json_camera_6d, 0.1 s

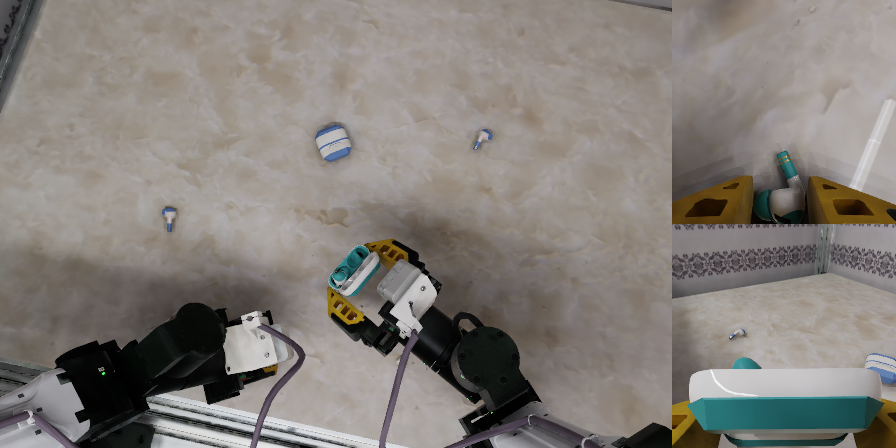R 20 57 666, -76 -59 27, 65 -74 18, 59. L -89 158 750, 64 1 77, 28 93 -25, 22. Camera 779, -1 -24 -97
{"right": {"position": [0.020, 0.057, 0.666], "rotation": [-0.096, -0.314, -0.945, 0.646, -0.741, 0.180], "gripper": 0.059}, "left": {"position": [-0.089, 0.158, 0.750], "rotation": [0.713, -0.379, -0.590, 0.285, 0.925, -0.251], "gripper": 0.022}}

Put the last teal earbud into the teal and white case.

{"right": {"position": [0.020, 0.057, 0.666], "rotation": [-0.096, -0.314, -0.945, 0.646, -0.742, 0.180], "gripper": 0.049}, "left": {"position": [-0.076, 0.136, 0.719], "rotation": [0.647, -0.522, -0.556, 0.385, 0.853, -0.353], "gripper": 0.019}}
